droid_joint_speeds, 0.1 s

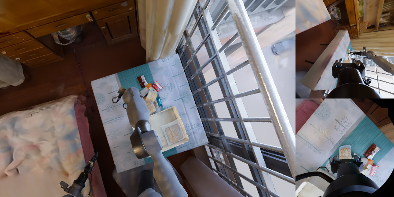R joints -130 -78 23 69 135 -31 -30, 551 -339 9, 0 0 -100, 40 -92 0, 82. L joints 32 -20 22 -120 -151 21 -15, 416 48 156, 38 -82 -43, 18 -39 90, 46. Camera 413 -333 1361, 7 -6 -100, -62 -79 1

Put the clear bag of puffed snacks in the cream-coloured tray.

[0.02, 0.00, 0.00, 0.02, 0.00, 0.01, 0.00, 0.13, 0.00, 0.00, 0.00, 0.00, 0.00, 0.00, 0.00, 0.48]
